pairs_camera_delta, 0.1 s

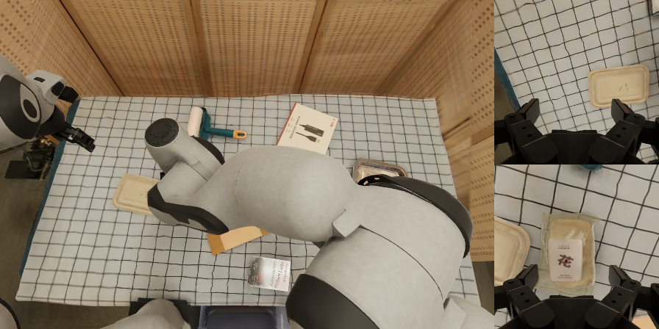R -173 58 828, -2 37 93, 98 -17 9, 85. L -452 -58 710, -1 36 93, 94 32 -11, 85. Camera 871, 1 -36 -93

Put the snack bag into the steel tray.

R: position x=-4 y=-2 z=+3 rotation rx=+0.4 ry=-0.2 rz=-1.6 | L: position x=-1 y=-1 z=+3 rotation rx=+0.0 ry=+0.0 rz=-0.3
